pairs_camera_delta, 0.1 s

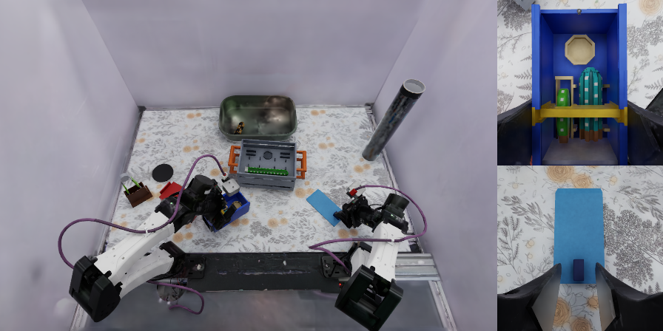R 336 162 965, -52 -26 81, 78 -54 33, 40. L -92 155 933, 56 5 83, 59 67 -44, 82. Camera 975, -1 -54 -84

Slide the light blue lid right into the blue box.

R: rotation rx=+0.0 ry=+0.0 rz=-0.1 grip=+1 | L: position x=+32 y=-17 z=-9 rotation rx=+3.6 ry=+11.0 rz=+7.0 grip=-22
